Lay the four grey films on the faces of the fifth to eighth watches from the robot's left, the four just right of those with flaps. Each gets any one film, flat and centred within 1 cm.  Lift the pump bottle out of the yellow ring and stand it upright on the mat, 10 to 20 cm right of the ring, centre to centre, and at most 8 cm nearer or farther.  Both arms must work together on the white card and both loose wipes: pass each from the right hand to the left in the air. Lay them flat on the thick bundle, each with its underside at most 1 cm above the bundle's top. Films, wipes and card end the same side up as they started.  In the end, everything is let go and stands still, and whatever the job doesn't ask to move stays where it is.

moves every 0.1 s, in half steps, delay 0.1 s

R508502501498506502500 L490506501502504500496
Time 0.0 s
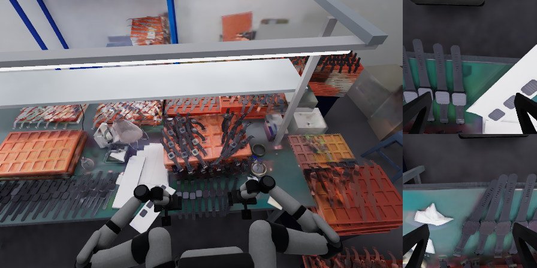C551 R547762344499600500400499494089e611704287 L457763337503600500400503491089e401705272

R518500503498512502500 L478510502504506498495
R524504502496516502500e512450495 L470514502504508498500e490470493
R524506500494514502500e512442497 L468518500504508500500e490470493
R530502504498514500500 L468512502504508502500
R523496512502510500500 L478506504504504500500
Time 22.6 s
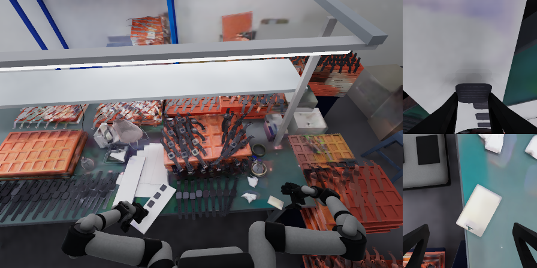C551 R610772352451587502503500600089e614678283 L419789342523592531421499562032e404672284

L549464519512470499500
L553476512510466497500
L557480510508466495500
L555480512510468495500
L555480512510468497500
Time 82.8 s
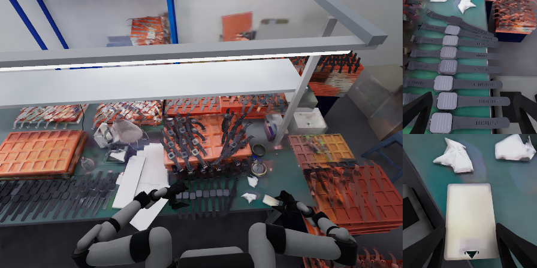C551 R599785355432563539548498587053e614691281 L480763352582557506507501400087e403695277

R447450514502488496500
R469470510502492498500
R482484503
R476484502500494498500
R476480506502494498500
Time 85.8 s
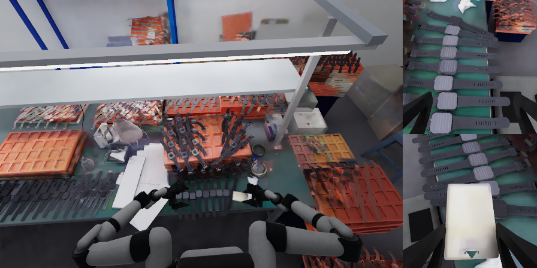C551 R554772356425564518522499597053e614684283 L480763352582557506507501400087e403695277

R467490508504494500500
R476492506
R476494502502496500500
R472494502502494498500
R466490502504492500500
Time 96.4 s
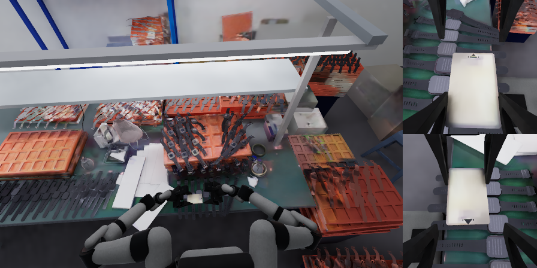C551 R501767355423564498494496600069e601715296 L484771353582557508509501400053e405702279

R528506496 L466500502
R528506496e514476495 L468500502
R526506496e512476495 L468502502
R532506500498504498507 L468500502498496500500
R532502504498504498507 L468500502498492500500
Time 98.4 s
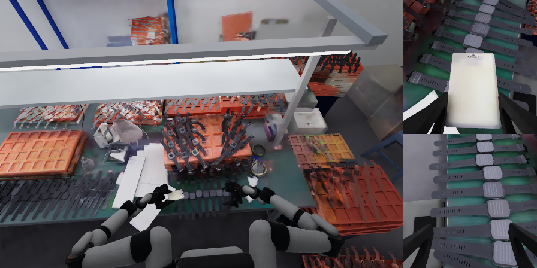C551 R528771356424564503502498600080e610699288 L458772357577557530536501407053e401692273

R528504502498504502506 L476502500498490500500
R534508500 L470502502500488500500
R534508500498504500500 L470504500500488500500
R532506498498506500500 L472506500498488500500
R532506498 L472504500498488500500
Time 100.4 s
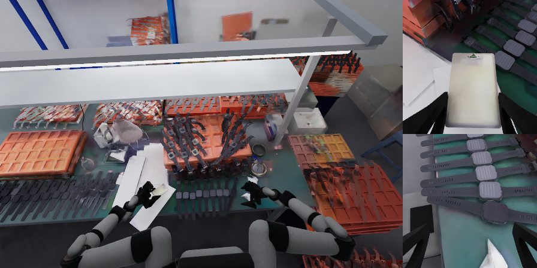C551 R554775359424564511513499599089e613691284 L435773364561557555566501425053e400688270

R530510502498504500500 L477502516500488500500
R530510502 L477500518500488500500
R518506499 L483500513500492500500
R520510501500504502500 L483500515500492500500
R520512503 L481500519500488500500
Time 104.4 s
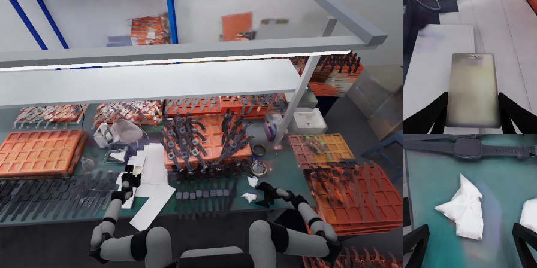C551 R577790365425564516521501598089e611706285 L396781398508558581599501489053e408710285

L489494519
L493496518
L489500517
L487502517
L491498517
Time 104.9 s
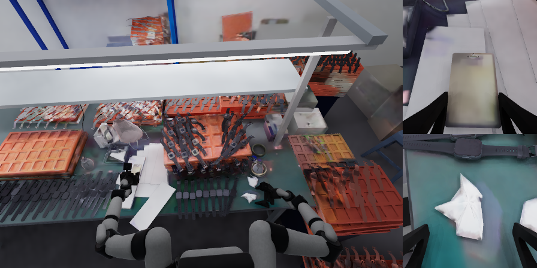C551 R577790365425564516521501598089e611706285 L392783402507557582600501491053e411712289

L495498518
L495496516
L493496516
L493496514
L495494514
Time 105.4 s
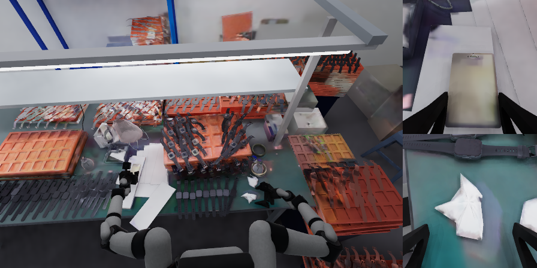C551 R577790365425564516521501598089e611706285 L390785404507558581600501491053e414714292

L497494514
L495492514
L495492514
L495492514
L497494514
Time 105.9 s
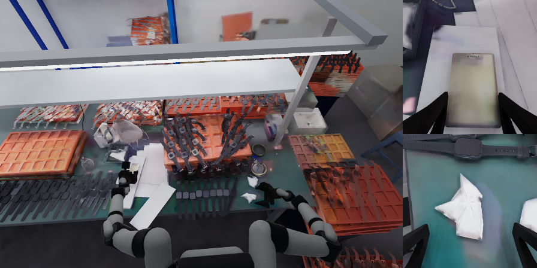C551 R577790365425564516521501598089e611706285 L388786405507558581600501491053e416715295

L497494514
L497494514
L495494514
L497492514
L501492510
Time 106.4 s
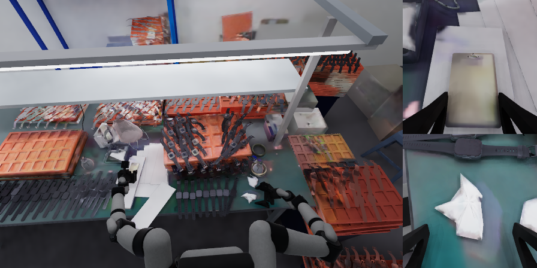C551 R577790365425564516521501598089e611706285 L386787407507558581600501491053e420715299

L503490508
L500490506
L500490506
L500490506
L500492504
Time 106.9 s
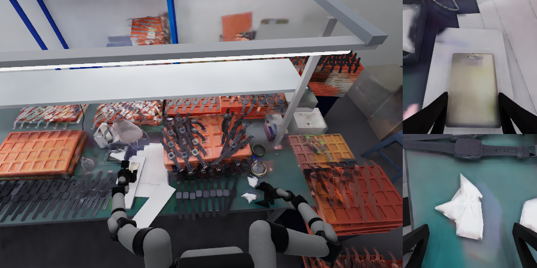C551 R577790365425564516521501598089e611706285 L386787408507558581600501491053e420715300

L500496502
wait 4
L498504498500498500500
L496506498498496500500
L494508496
L496512496
L496514496
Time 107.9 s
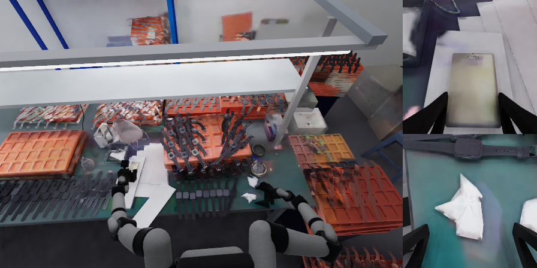C551 R577790365425564516521501598089e611706285 L386786408507557582600500492053e421715301

L498514496500498500500
L504508500
L502510500
L500514496
L504512498
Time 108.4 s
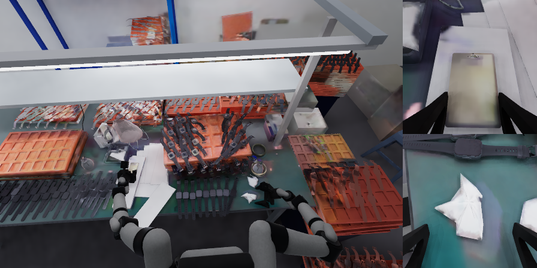C551 R577790365425564516521501598089e611706285 L385788408505557582600501493053e422716302

L504508502
L502510500
L504508500
L504510498
L504512498
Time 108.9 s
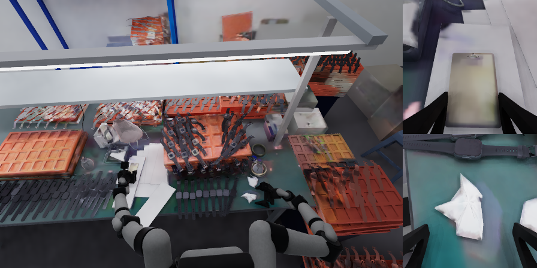C551 R577790365425564516521501598089e611706285 L385789408505557582600501493053e424716304

L504514498
L506516496
L506516494
L506516494
L506514494
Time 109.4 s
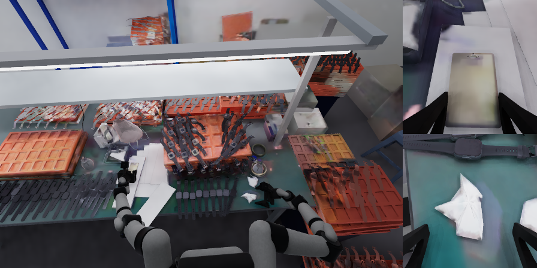C551 R577790365425564516521501598089e611706285 L385789409505556583600501493053e426717305

L505514492
L503514492
L503516492
L505514492
L500500500500500500500
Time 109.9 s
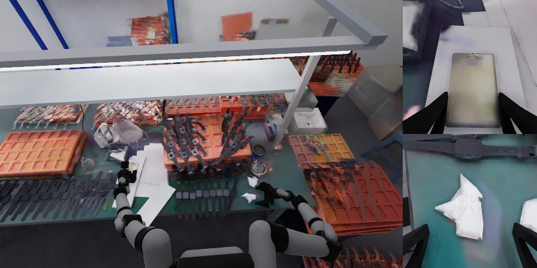C551 R577790365425564516521501598089e611706285 L385789409505556583600501492053e426717305

L500500500
L500498500
hold
hold
hold
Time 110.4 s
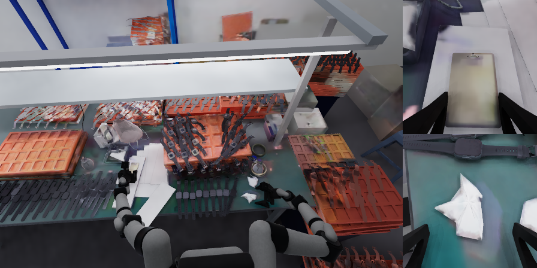C551 R577790365425564516521501598089e611706285 L385789409506556583600501492053e426717305

hold
R498502500500500500495
R494506500500500500495
R494506500500498500492
R494508500500498500492
R496510502500500500492
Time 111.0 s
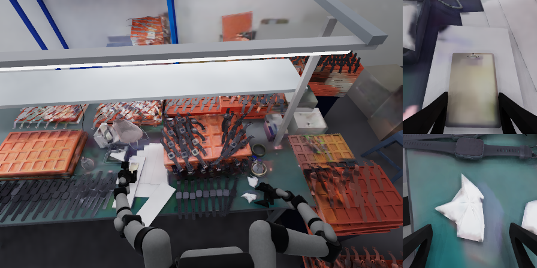C551 R576790365425564515520500598080e610706285 L385790409506556583600501492053e426717305

R498510502500500500492
R498510500500500500492
R500512500500500500492
R502510500500500500492
R500506500500500500492
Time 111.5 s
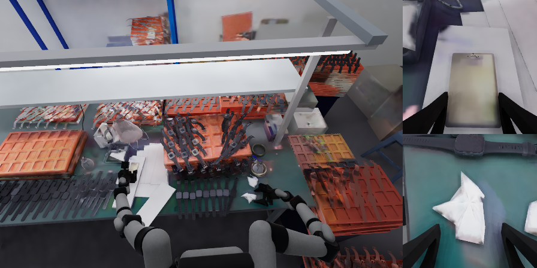C551 R576793365425565515520500598063e610708285 L385789409506556583600501493053e426717305

hold
hold
hold
hold
R498500498500500500495
R498500498500500500495
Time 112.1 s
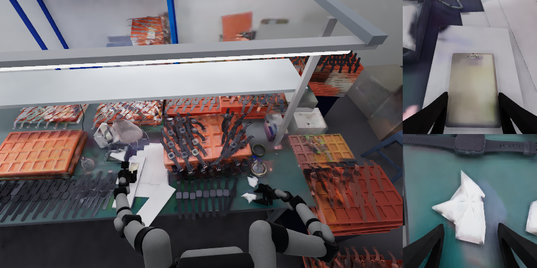C551 R576793365425565515520500598056e609709285 L385789409506556583600501493053e426717305

R500502498500500500495
R498504498
R498506498
R500506498
R500508500
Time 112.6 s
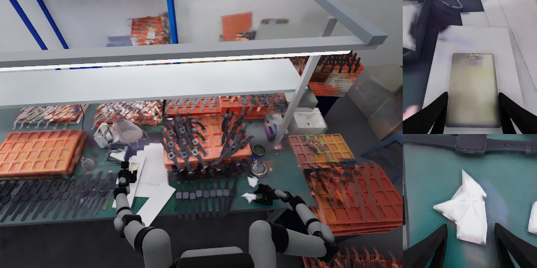C551 R576794365425565515519500598050e609709285 L385789409506556583600501493053e426717305

R500508500
R500508500
R500500500
hold
hold
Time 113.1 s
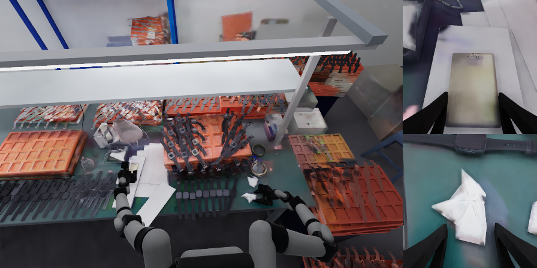C551 R576794365425564515519499598050e609710285 L385789409506556583600501493053e426717305

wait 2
R500502502
R500502502500500500495
R502502500500500500495
R500502500500500500495
R502502500500500500495
R500502500500500500495
R502502500500500500495
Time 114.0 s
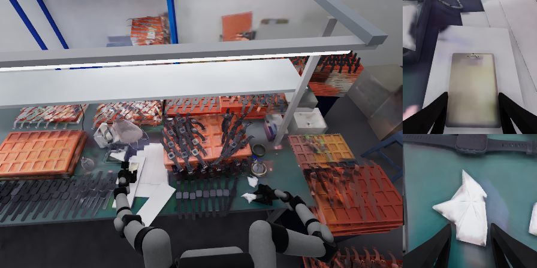C551 R576794365425564514518500598040e609710285 L385789409506556583600501493053e426717305

R502502500500500500495
R502502500500502500495
R502502500500500500495
R502502500500500500495
R500502500500500500495
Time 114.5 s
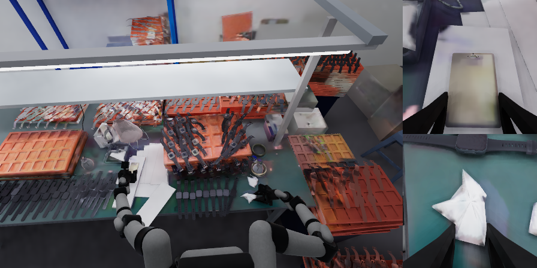C551 R576794365425564514518500598032e609710285 L385789409506556583600501493053e426717305

R500502500500502498495
R500502500500502498495
R504500502500502498495
R500500500500500500508
hold
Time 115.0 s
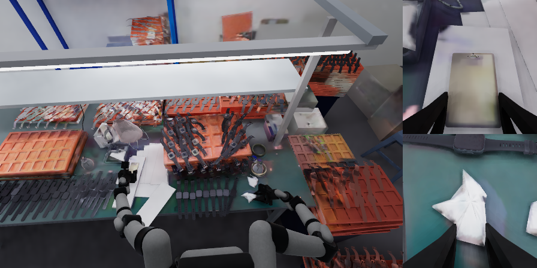C551 R576794365425564515519499598030e609710285 L385789409506556583600501493053e426717305

hold
hold
R500488498 L500500500500500498524
R502476500 L500500500500500498524
R502468500 L502502500500500498516
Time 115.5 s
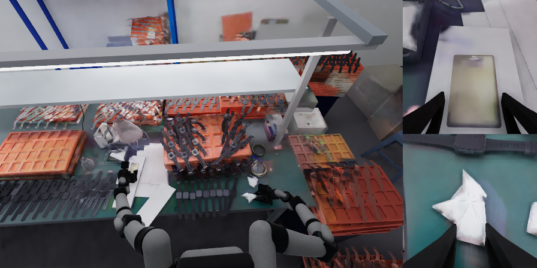C551 R576793365425565515519499598030e609709285 L385789409505556583600501493067e425717305

R490470501 L504496502
R478476498 L502492502
R474474500 L498488502
R476474502502498502500 L496486504
R478472502 L494486504
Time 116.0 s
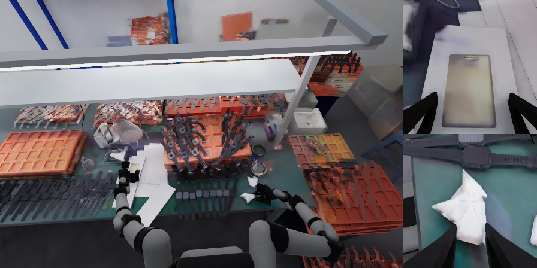C551 R572789363425565514519500598030e611703284 L386789409507557582600500492076e425716304

R476474502 L492482505
R476474500 L492478505
R484478503502498500500 L492478505
R456460497502496500500 L505446492504498504500
R462466497 L509452487502498502500
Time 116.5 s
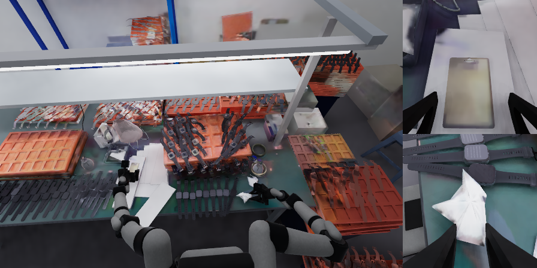C551 R566785362425565513518500598030e612699284 L387786409507556582600500492076e422714302

R442450496502494502500 L504438466
R460464497 L499458462498500504500
R458462501504496504500 L508470474500508504500
R476478502 L507482484500508502500
R474482496500498500500 L517486483500510500500
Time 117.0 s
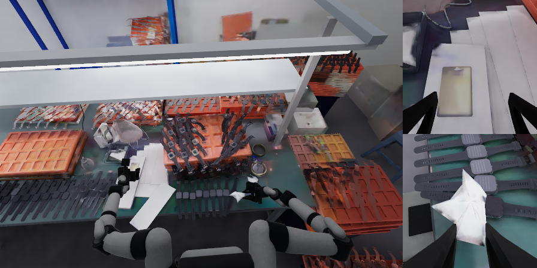C551 R556777360425565511515500599030e613693285 L392775404509556582599501489076e410706290

R470476498 L517480485502510500500
R474474502 L515478487502510500500
R474478500500498502500 L517480487500510500500
R480482501 L513486491500508500500
R482484501 L515484491502508500500
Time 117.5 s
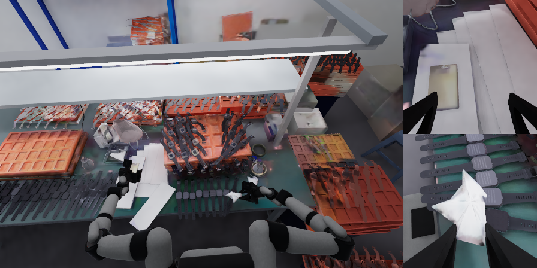C551 R550774359425565510513500599030e613692285 L397772401515556581598501481076e407702286

R480488499 L519482489502510500500
R478488500502498502500 L523482490502512500500
R478488502 L521484487502512500500
R478488502 L521482487502512500500
R476488502 L521482487502512500500
